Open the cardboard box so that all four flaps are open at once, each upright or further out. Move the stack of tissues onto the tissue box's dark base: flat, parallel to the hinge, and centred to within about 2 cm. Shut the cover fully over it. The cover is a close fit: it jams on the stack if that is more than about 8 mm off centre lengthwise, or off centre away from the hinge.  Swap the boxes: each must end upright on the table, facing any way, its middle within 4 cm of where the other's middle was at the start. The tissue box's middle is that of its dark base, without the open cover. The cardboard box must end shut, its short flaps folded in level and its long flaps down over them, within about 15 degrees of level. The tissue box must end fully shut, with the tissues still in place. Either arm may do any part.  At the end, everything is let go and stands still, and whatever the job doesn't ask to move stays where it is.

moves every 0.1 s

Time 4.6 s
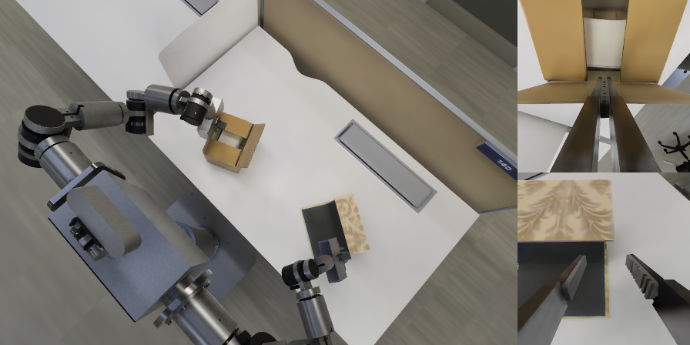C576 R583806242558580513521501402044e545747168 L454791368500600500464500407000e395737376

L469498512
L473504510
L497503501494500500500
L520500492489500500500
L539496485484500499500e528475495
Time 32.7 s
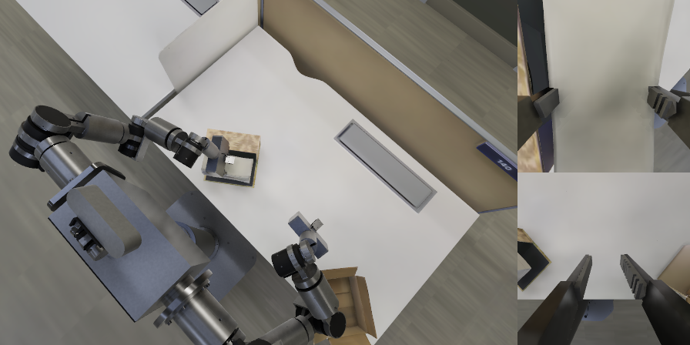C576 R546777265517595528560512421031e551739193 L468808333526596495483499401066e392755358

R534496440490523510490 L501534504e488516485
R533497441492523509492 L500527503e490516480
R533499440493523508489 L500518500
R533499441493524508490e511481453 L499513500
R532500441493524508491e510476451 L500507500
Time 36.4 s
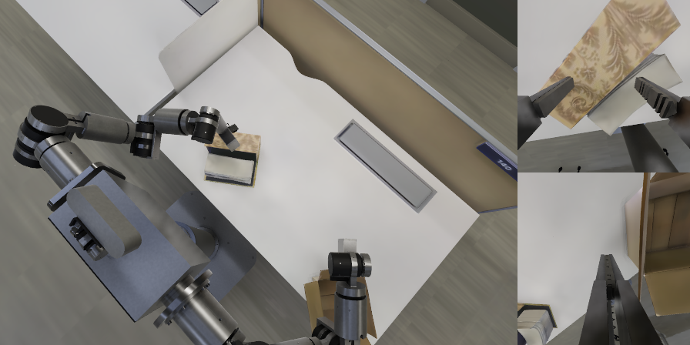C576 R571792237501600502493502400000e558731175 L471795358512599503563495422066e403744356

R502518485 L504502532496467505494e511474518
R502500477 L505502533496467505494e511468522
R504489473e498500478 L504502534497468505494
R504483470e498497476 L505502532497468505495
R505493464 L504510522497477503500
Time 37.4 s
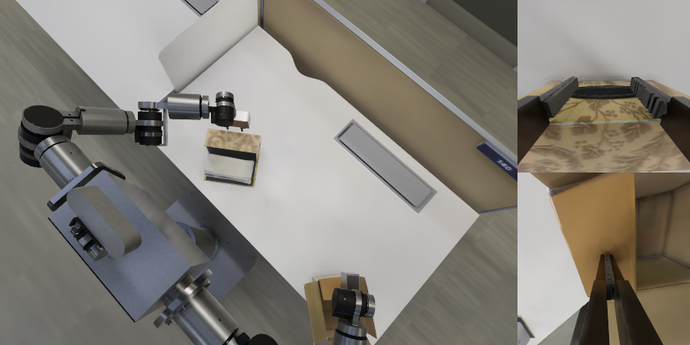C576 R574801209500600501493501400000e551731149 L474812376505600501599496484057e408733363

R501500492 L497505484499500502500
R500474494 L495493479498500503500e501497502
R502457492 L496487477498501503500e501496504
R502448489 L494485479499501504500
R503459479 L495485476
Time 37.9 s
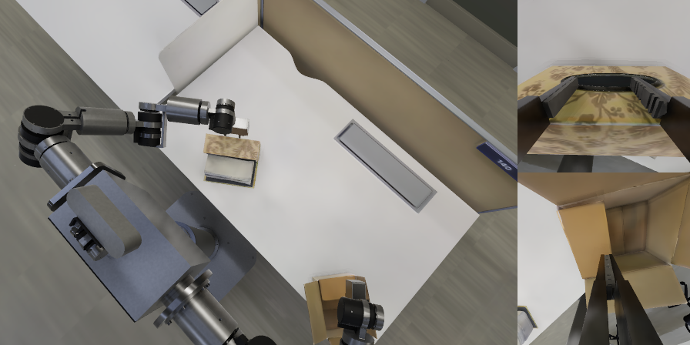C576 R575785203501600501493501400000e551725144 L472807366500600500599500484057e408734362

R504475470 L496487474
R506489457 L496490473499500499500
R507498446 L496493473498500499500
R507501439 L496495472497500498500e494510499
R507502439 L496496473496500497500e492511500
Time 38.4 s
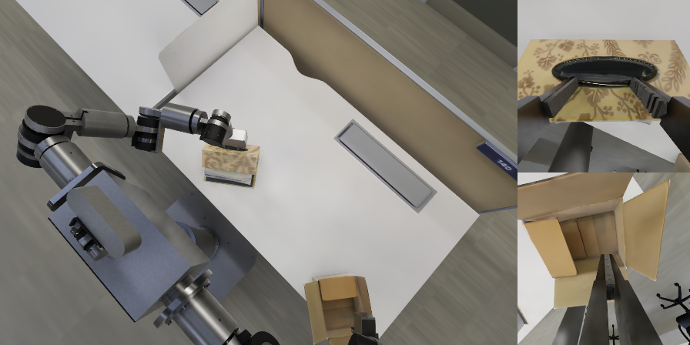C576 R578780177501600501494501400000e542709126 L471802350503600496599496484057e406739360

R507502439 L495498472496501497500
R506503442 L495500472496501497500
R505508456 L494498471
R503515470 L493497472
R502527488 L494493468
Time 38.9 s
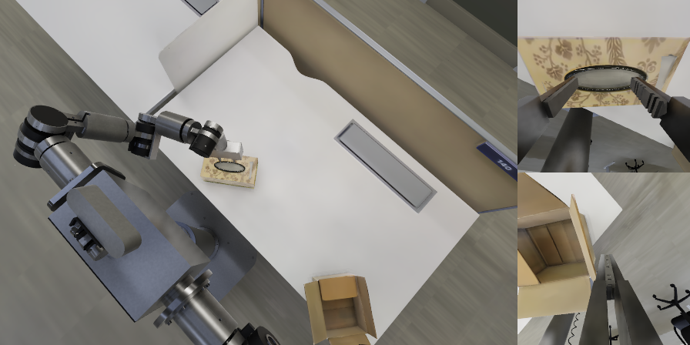C576 R581785155501600501493501400000e534684119 L467801335506599492598493484057e402746355

R500536497 L494490463500500499500
R498526508 L492497455500500492513
R498512516 L490505449500500487513
R497498527 L490508457500500488511
R496488537 L493507467500500490508
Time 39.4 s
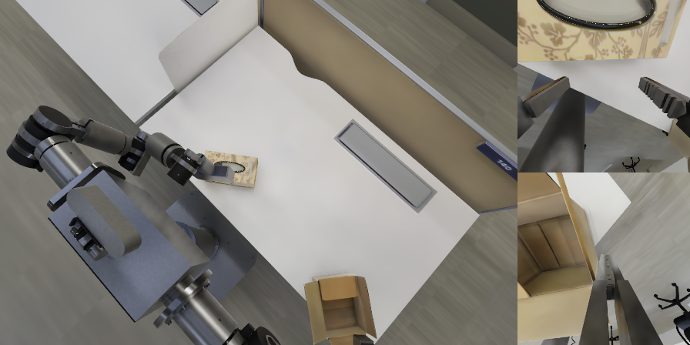C576 R579793162500600500492500400000e537697120 L463801313522597493596477483077e396757343

R496493541 L496504482499499495500
R496501542 L498502495
R497513534
R498523525
R498525517
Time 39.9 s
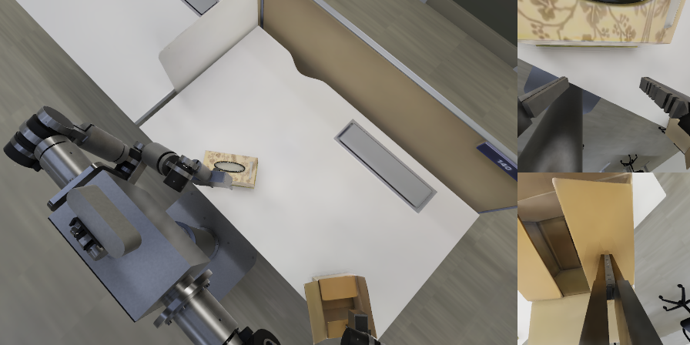C576 R578798179500600501493501400000e542714127 L462802309525597491595474484078e392762336

R498525511
R499499507
R499473506
R498456506
R495448508499500501500
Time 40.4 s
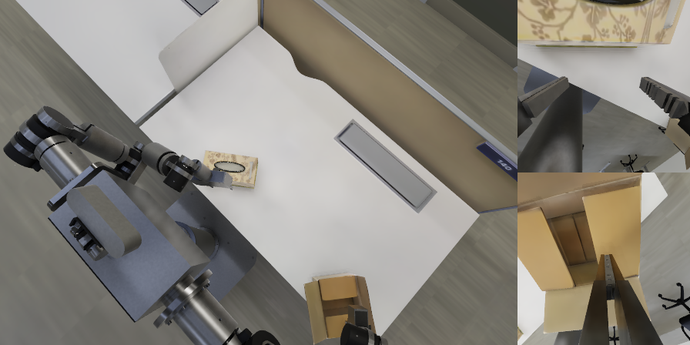C576 R576789183500600499493499400000e544716129 L462802309525597491595474484078e392762336

R483461507498500506500
R471476506497500510500
R455489507496499514500
R443497507495499518500
R439500507494500520500
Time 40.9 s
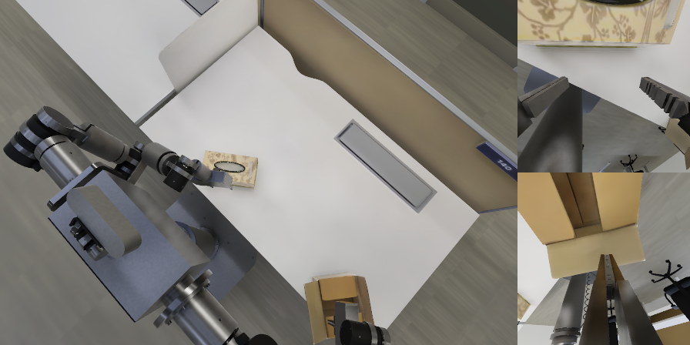C576 R555780187475597493493491401000e548719135 L462802309525597491595474484078e392762336

R438500507494499520500
R452500505496499516500
R464500504497500512500e504500506
R481500502498500506500e503496503
R496500501
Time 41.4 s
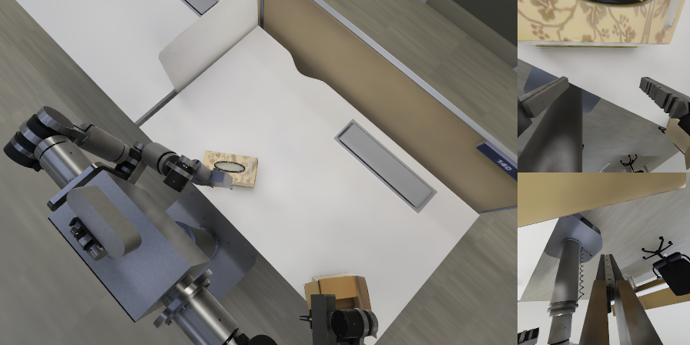C576 R534780190454588487497484401000e550722140 L462802309525597491595474484078e392762336

hold
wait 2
R501511499501500499500 L503515501
R502522498501500498500 L507529503
R497534497501500497500 L508538505499500500500
R493542497501500496500 L509543505499499499500
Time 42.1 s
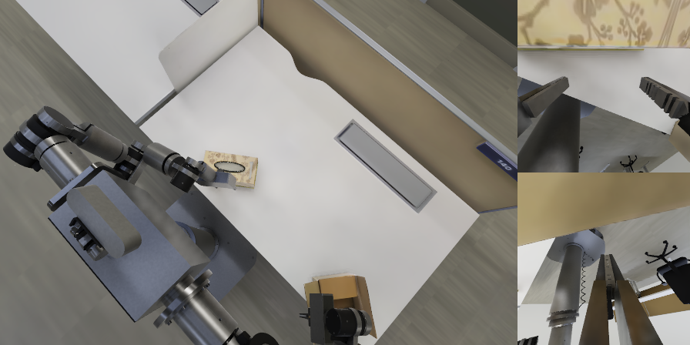C576 R534791190458590489496486401000e548723138 L465814311525596491595473485078e390763337

R498532497501500496500 L506533511501499501500e495504494
R504520499502500496500 L504522517503499503500e501500494
R514505502502500494500 L503511520504499504500
R521493502502500493500 L500504524505499505500
R525487504502500493500 L499501527506499505500
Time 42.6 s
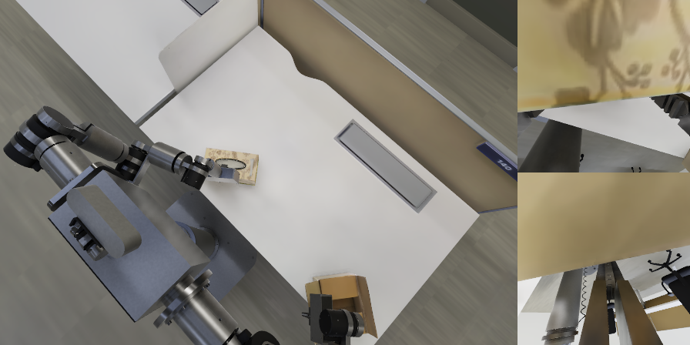C576 R540796190467594491495489401000e546722135 L466823321519598498597481485078e391762337

R528484504502500493500 L499500528507499505500
R535486505503500491500 L499499529507499505500
R540489506504500488500 L498499529507499506500
R540497506504500486500 L498500528507500506500
R541504505504500485500 L499499529507500506500
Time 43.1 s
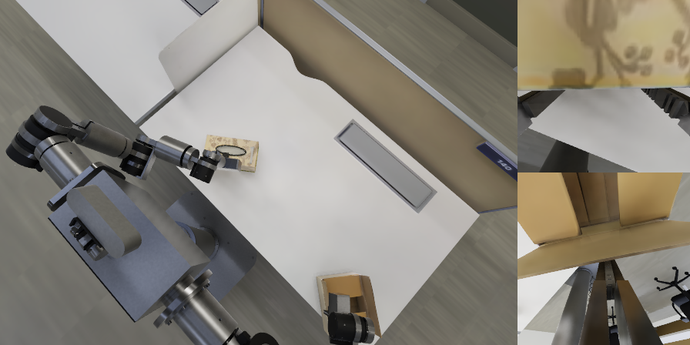C576 R560792193488599498493497400000e547720135 L465824337508599511599493484078e396757341

R532515503503500489500 L499499527506499505500
R523523503502500492500 L499499526506499505500
R516524502501500494500 L498490505502500501500
R510522501500499497500 L498481483497500497500
R506498500 L496469482496500497500
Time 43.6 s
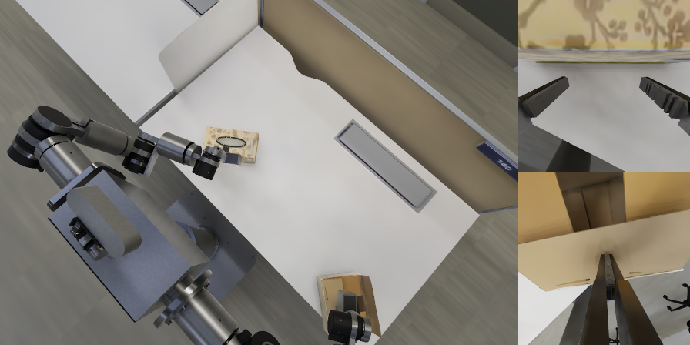C576 R571801193500600500493500400000e546721135 L465817340506599515599496485078e399754343

R504476500 L497455485497500497500
R508459502 L494453494497503499500
R511450502 L489455502497507500500
R521461503 L480465516498513502500
R531473504 L471473528498519504500e489491546
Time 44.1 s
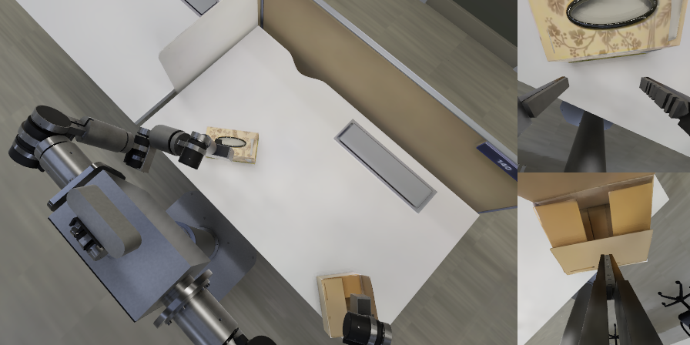C576 R578781193500600499493499400000e550718139 L458795342508599508595495470078e398752349

R542487506 L465477535497522504500e482487558
R552495508e515508533 L462476540498525504500
R549499508 L462478542498524504500
R545502508 L462479539497524505500e473476552
R529512504 L470483531498519504500e476473547
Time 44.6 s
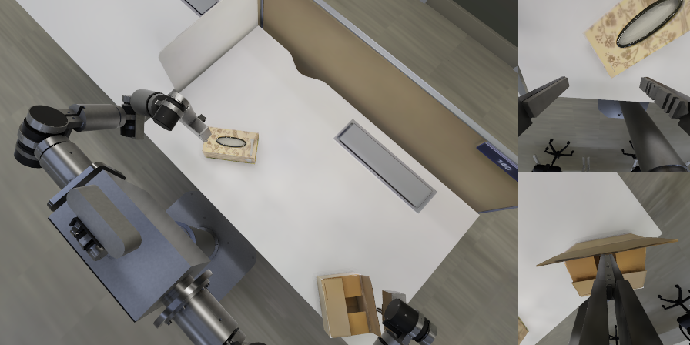C576 R603780196501600500493500400000e557721153 L438783362501600501572500431078e387744376

R513522504 L478486525499514503500
R503528502 L489493513500506501500
R497531500e493517499 L497499503e493486515
R487516498e492514491 Le495482516
R478501497 L499499502
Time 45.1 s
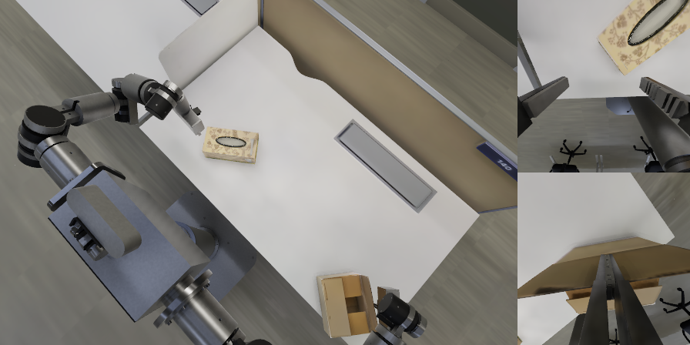C576 R602791197501600500494500400000e555726154 L434780367500600500566500425078e382736387

R469501495
R461504494
R467514495 Le497487510
R475523496 Le497485511
R483525497
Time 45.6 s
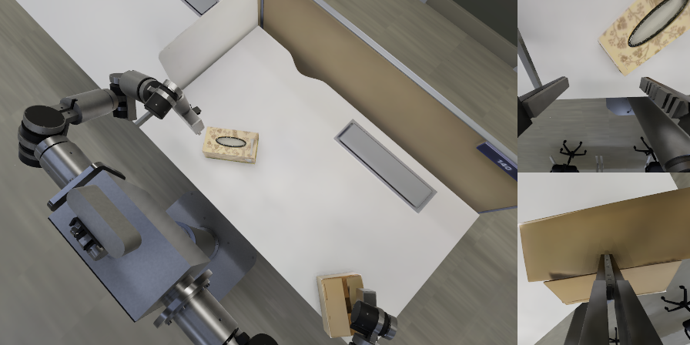C576 R585798196500600500494500400000e549727143 L434780367500600500566500425078e381733389

R489524498
R492499499
R494475498
R494460496500502500514
R494450495501505500506
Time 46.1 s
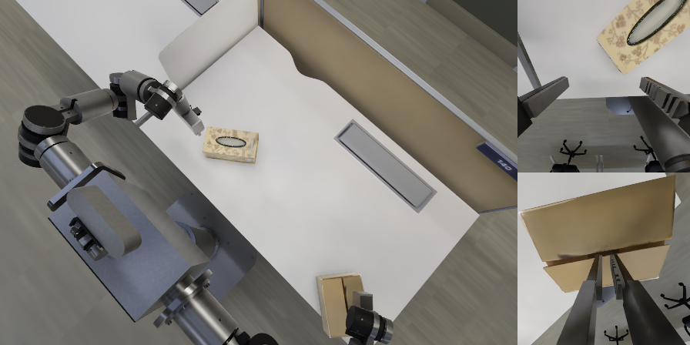C576 R581789194500600500491500400008e548725139 L434780367500600500566500425078e382733389

R496463489502512502500
R498480482503519503505
R499491475504525504519 Le500495503
R500498471505530505514 Le500495503
R500502470505532505516
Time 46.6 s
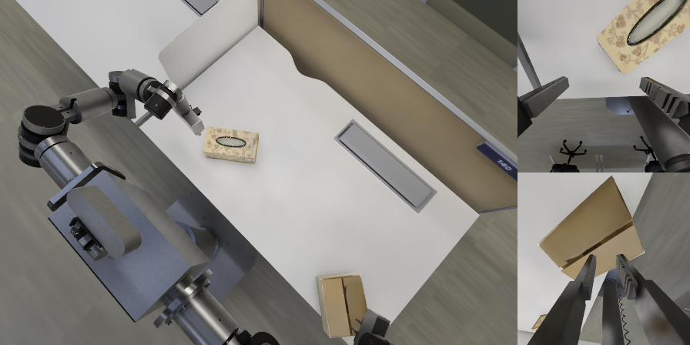C576 R580781183496599509449506414027e543715128 L434780367500600500566500425078e381732390

R501503467505533505513
R501504466504533506516
R501504466504533506513
R499504471504528505516
R499503480502518503513
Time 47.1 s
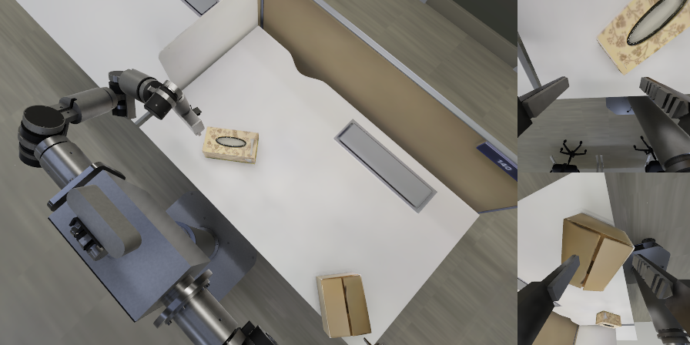C576 R581782167495597522410505456060e533693116 L434780367500600500566500425078e381732390

R500504477502522504500e484514485
R499512473503526505511e477536481
R498518475504524505511
R499522487502513503508
R499525496500503500506
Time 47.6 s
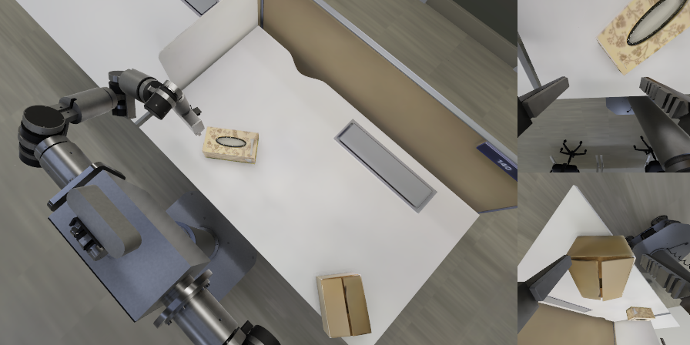C576 R581790157498596527400500490077e527702111 L434780367500600500566500425078e381732390

R499514500
R500504500
hold
hold
hold
R501514502
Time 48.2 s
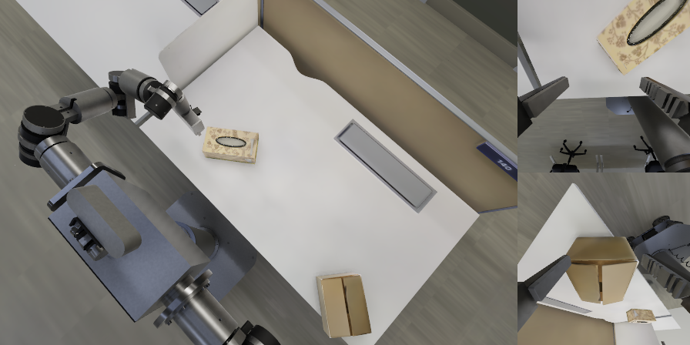C576 R581793158498596527401501490078e527705112 L434780367500600500566500425078e381732390

R502529504
R505543506
R507554508
R506545510
R504534510
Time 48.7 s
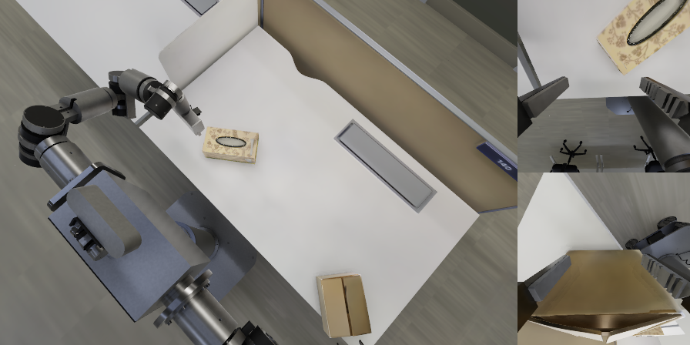C576 R583816161498596527401501490078e530719118 L434780367500600500566500425078e381732390

R500520515501501501500
R498507521
R497502529500499500500
R496500536
R495499540
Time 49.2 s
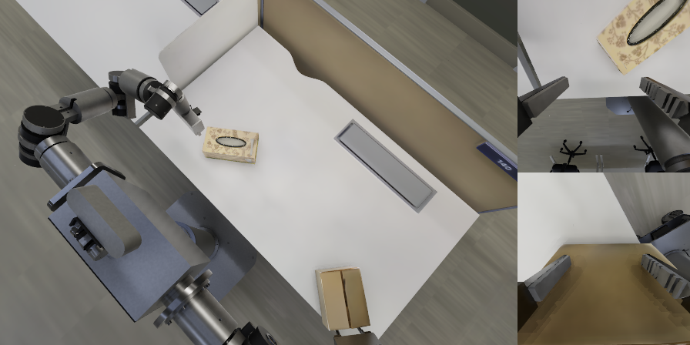C576 R582819175498596527400500490078e533727124 L434780367500600500566500425078e381732390

R495500542500498499500
R494500544
R494500544500498500500
R494500542500497500500
R494499542
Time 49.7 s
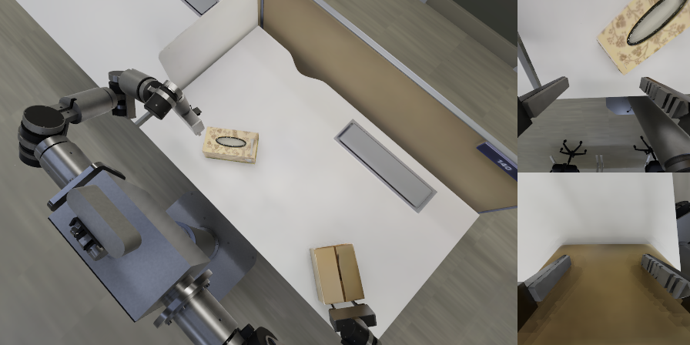C576 R579819198497596527401501487078e537735134 L434780367500600500566500425078e381732390

R493499544
R493500543500498500500
R493500543
R493499545501498500500
R492499543
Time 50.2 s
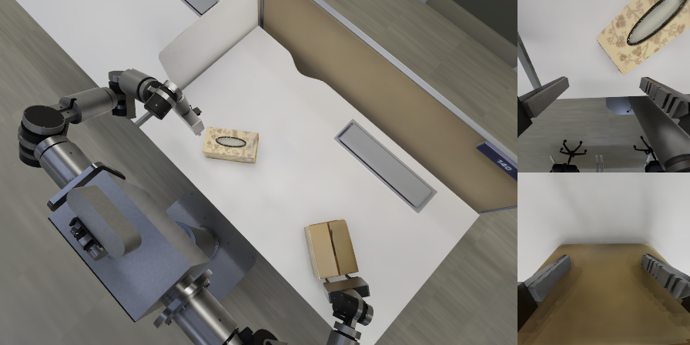C576 R575819222496596528401500484078e542743148 L434780367500600500566500425078e381732390

R492499540500498500500
R494500532
R495500526
R495500522
R496499521500499500500
